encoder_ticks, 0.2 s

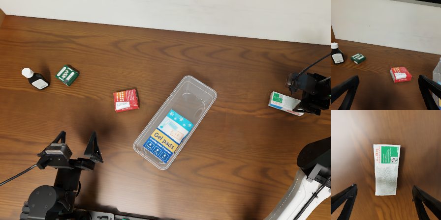R joints -23 149 147 -86 -10 -100, 472 -417 81, 8 15 -99, 97 -24 4, 81. L joints 0 2 1 -7 -3 -7, 243 260 176, 99 6 -12, 7 -99 11, 89. Camera 156 -1 761, 31 5 -95, 12 -99 -1
1790,3743,3718,1064,1930,911,81,2043,2069,2064,1968,2018,1964,89

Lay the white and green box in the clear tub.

1791,3793,3709,1075,1932,912,82,2043,2069,2064,1968,2018,1964,89
